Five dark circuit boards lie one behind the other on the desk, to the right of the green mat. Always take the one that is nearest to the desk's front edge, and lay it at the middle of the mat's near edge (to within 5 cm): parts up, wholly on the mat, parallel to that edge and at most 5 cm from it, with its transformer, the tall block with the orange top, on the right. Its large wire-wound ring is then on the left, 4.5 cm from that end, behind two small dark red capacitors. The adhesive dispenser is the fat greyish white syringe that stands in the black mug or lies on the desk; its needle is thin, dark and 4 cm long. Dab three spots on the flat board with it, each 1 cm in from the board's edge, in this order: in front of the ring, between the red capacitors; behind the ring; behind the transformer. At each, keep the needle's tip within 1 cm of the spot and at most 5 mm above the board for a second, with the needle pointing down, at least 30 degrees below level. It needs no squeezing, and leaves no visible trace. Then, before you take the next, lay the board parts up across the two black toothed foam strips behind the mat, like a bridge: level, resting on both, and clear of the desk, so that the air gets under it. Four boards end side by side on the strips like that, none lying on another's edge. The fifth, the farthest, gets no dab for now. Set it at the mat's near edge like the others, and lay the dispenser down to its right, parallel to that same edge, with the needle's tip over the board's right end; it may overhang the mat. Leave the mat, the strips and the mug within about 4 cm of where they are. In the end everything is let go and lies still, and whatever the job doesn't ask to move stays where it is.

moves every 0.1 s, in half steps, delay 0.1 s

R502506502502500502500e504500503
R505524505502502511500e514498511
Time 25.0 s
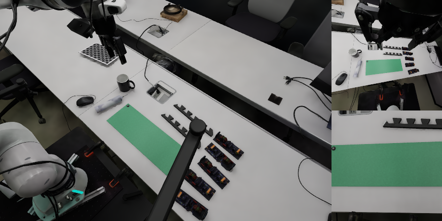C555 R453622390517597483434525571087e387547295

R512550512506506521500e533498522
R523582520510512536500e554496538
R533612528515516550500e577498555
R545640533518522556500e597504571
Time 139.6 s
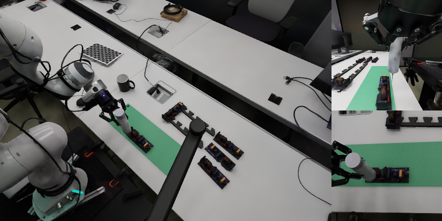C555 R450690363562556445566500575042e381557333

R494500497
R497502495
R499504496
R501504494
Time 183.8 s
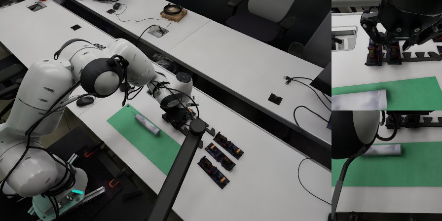C555 R520731395502600501431500573057e445588348

R508432457498526502511
R511452441496534501500
R517476430496544499500
R520492424498550500500
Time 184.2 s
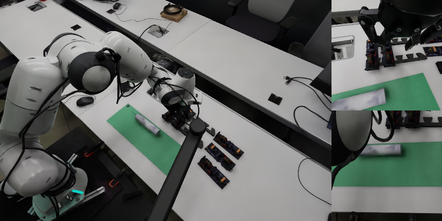C555 R524721390505600501442502581070e443582345

R523500427498552498500
R527502432501552496500
R530502436501552494500
R532502439503554494500
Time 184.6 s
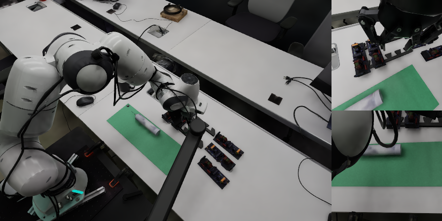C555 R529720378507600497465505594070e443580343

R534502439503554492500
R535504439503554492500
R535506439501552492500
R535508439501552492500
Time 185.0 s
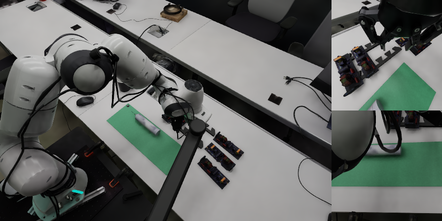C555 R534719367509599496492505600070e443580343

R537510440501552492500
R540512438501552492500
R542516438499552492500
R544518439499552492500
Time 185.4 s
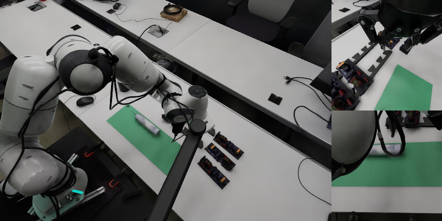C555 R539718357512599493520504598070e444580342

R546518439499552492500
R548518440499554492500
R552518440499552492500
R552518449499548492500
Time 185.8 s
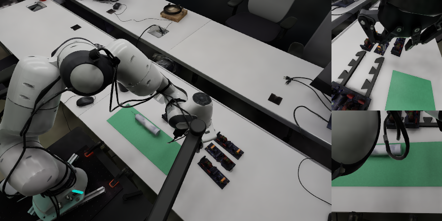C555 R544718345513599490546503589070e445581342

R543520465499536496500
R537522474499530496500
R532522479500526498500
R530522483500524500500
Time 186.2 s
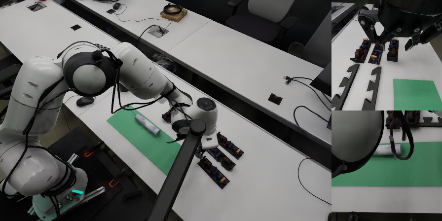C555 R549718337515598486563501578070e447584343

R527520485500520500500
R524520490500516502500
R520522493502514502500
R519522495501512504500
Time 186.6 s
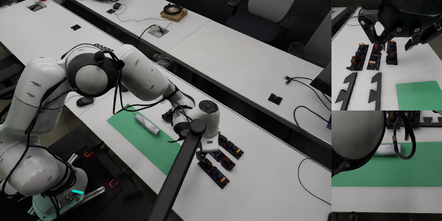C555 R552718334516597484571500571070e448585343

R518524493501512504500
R520524491501512504500
R517524495501510504500
R514522501501506504500
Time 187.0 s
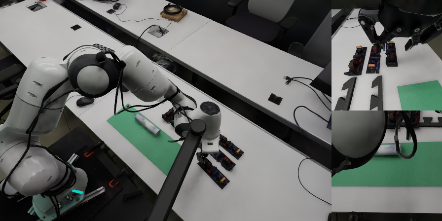C555 R553719332516597483575499566070e448587344

R513522504501502504500
R511520508
R511520508503500507500
R511520508503500507500
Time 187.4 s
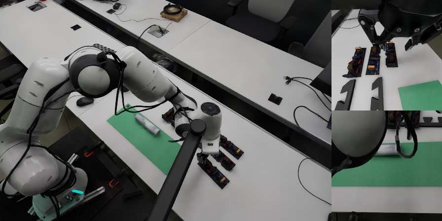C555 R553719331516597483576499565070e449587344

R511518506
R509514504
R506508503
R501504504
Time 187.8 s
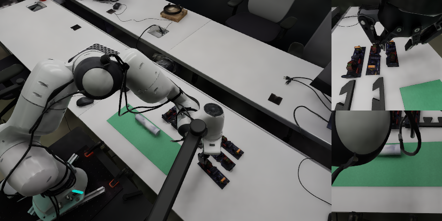C555 R554721331514598483577500564070e450590344

R499500504
R497496504
R498496502
R496496501
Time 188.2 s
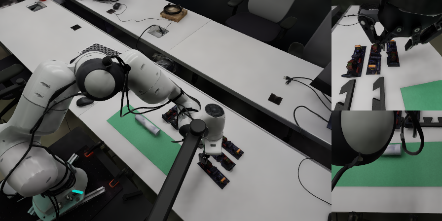C555 R555722332513598484576500565070e451591344

R496496501
R496496501
R496496501
R496496501
R496496501
R496496501
R496496499
R496496499
R494498499
R494498499
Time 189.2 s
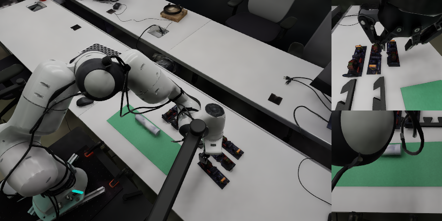C555 R555722332513598484576500565070e451590344

R494500497
R496500497
hold
hold
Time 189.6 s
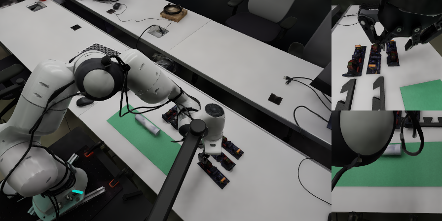C555 R554721332513598484576500565070e451590344

R503522496
R505542493
R508544491
R515550486
R523550486497502493500
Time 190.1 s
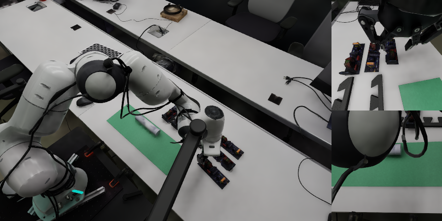C555 R553724332511598485576501565070e452590343

R526552489495502493500
R528544491495500493500
R530540493495500493500
R531538496496500491500
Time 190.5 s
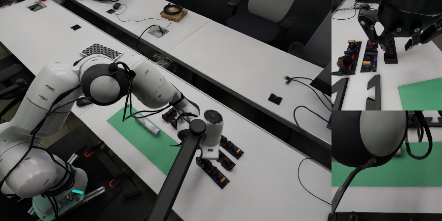C555 R552729330510598485577502564070e454593342

R533536496498500491500
R531538496497500493500
R532536494497500493500
R532536494497500493500
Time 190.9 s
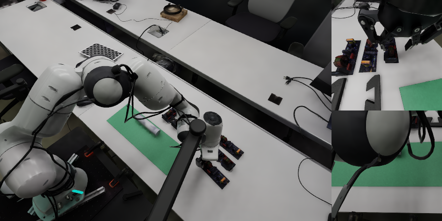C555 R552732330510598485577502564070e455595342

R531532496495498493500
R529526497495498493500
R529522497495498493500
R527520497497498493500
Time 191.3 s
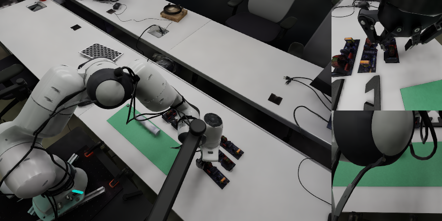C555 R553733330510598485577502564070e456596342

R527520497497498493460
R527520497497500493460
R523518496497500493460
R517516497497500495460
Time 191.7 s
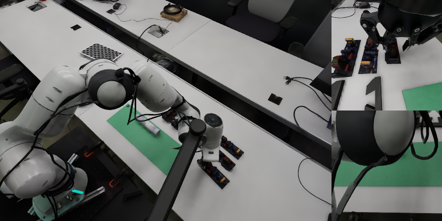C555 R554734329512598485577501564051e456597343

R511510498498500498460
R504502499498500498464
R502494500500500500473
R498494500500502500477
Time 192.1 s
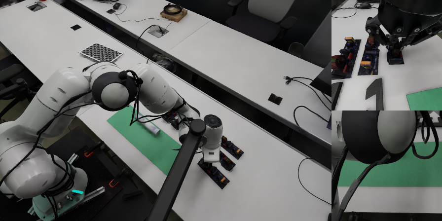C555 R556737329513598484576500565023e457600343

R498494500500502500477
R498494500500502500477
R498494500
R498494500
R498494500
R498494500
R498494500
R498494500
R498494500
R498494498
R498494500
R498494500
R498494500
R498494500
R497466495
R494440491
R477408492
R458380496
R423386510501498504490
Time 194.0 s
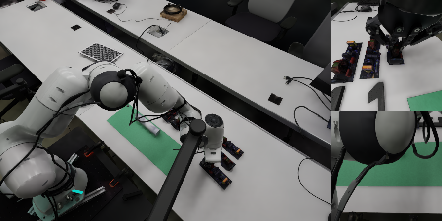C555 R559732328516597483577499564023e456598343

R390402523501496506490
R378428524501496508490
R369450527499496508490
R369464527499496506490
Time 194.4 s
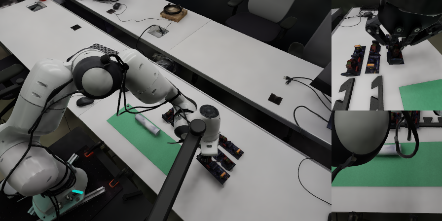C555 R551722332516597484576498566023e449588345

R371470527
R396472515
R397472518500498502490
R395470519
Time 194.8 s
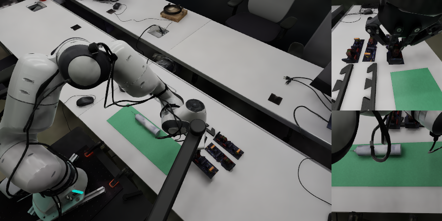C555 R538722338515598484574500567023e441582347

R386470524
R399470520500500502490
R394470523502498502490
R392470525
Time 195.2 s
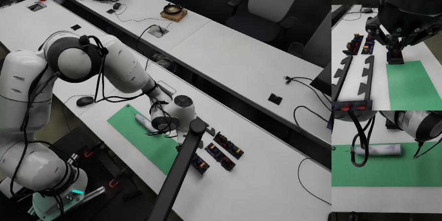C555 R527721342515598484573500569023e435578349

R384472525502498502490
R397472520
R394472521502498502490
R392472523
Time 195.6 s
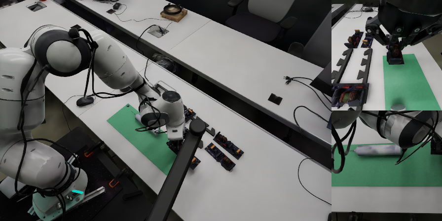C555 R516721347515597484572500570023e428575350

R385474526502498502490
R399474520
R394476521
R392476521502498502490
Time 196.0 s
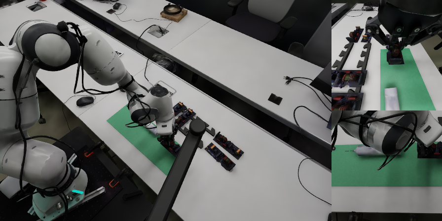C555 R505721353516597484570500571023e421572350

R386478524
R399478516
R397480518504498503490
R395480517
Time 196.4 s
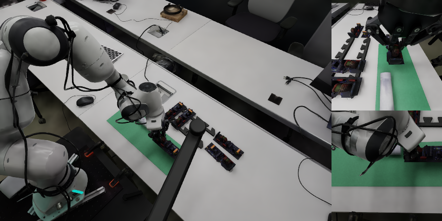C555 R494720358516597484569501572023e413570351

R388480522504498503490
R406480513
R401482517
R399486516504498503490
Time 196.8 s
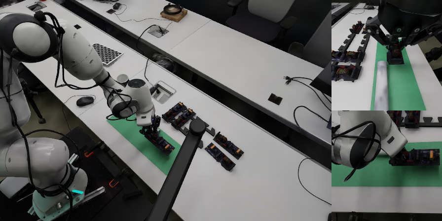C555 R483721363517597484568500573023e407568351

R391486519
R406486513
R404496513
R404506513
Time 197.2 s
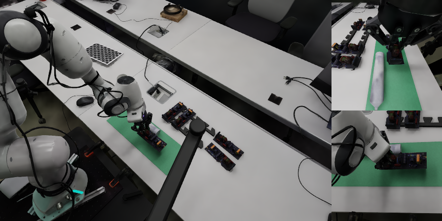C555 R472721368518597485567500574023e400567350

R404514513503500505490
R408524512
R419530508
R435528500
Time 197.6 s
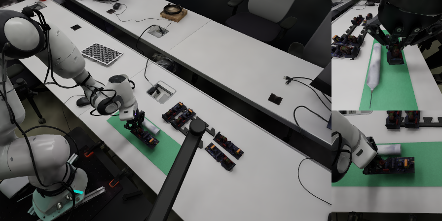C555 R462725373517597486566500575023e397568351

R459532490
R476530485
R487528483
R492518486
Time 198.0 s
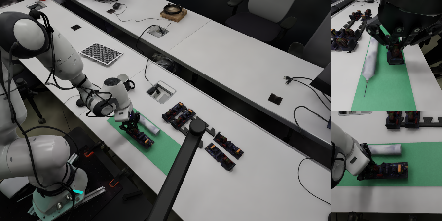C555 R456730373517598486566500576023e397570354

R491514492
R491512494
R489514496
R489512494
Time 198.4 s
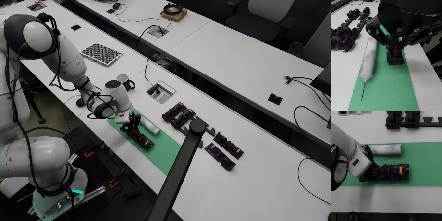C555 R456733373517598486566500575023e399572356

R489510492
R491508492
R491504492
R491500494
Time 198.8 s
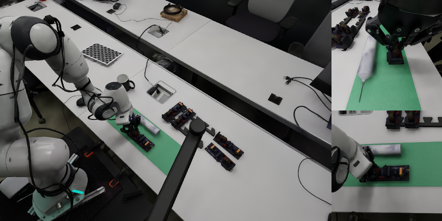C555 R456735373517598486567500574023e400574358

R491496494
R489494494
R489494494
R489494494
R489494494
R489492494
R489492494
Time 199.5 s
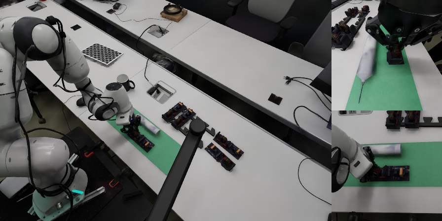C555 R456736373517598486567499574023e401575358

R489494494
R489494494
R493494495
R496492497
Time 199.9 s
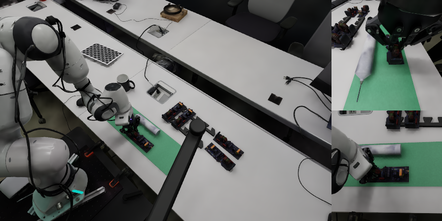C555 R455736372516598486567500575023e400574358

R502492500
R504494503
R506496501
R506500499
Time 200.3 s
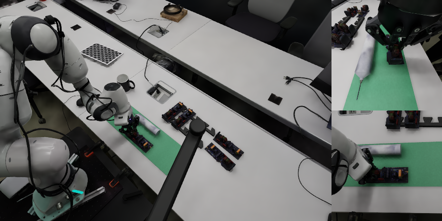C555 R454735372516598486567500574023e401573357

R504500499
R504502499
hold
hold
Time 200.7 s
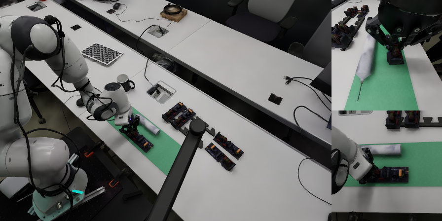C555 R455735372516598486567499574023e401573357

hold
R500502500498500500540
R500502500498500500540
R500502500498500500540
R498504502498500500532
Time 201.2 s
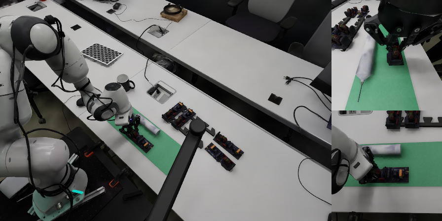C555 R455735372516598486567499574038e401573357

R496504501498498502523
R496504501498500502513
hold
hold
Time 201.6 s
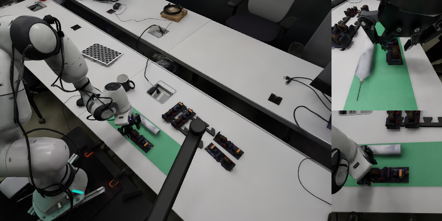C555 R455735372516598486567500574065e400573357

R504502503
R504502501
hold
hold
